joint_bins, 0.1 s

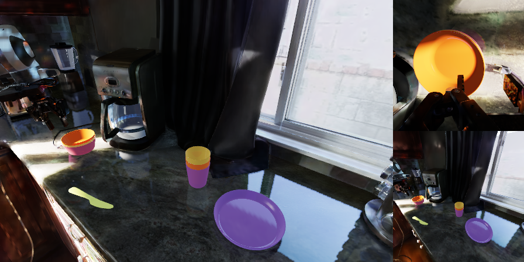R joints 27 22 28 -104 -26 118 22, 417 466 114, 14 -16 -98, -69 69 -22, 53. Camera 209 -399 480, 68 56 -47, 64 -77 1

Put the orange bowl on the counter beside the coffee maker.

128 129 128 127 127 130 129 63
